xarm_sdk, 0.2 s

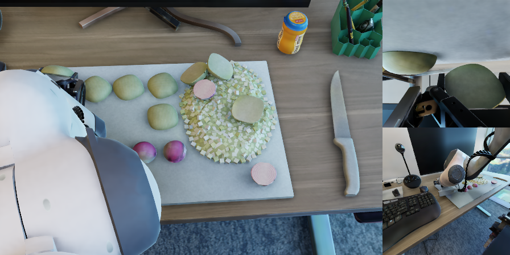R 809 217 40, 87 -15 -47, 17 99 0, 71. Camera 152 -2 861, 54 -7 -84, -3 -100 6
arm.set_servo_cartesian([808.6, 217.0, 40.5, 180.0, 62.1, 170.2])
arm.set_gripper_position(677)

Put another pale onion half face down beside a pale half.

arm.set_servo_cartesian([808.7, 217.5, 39.7, 180.2, 62.0, 170.4])
arm.set_gripper_position(344)
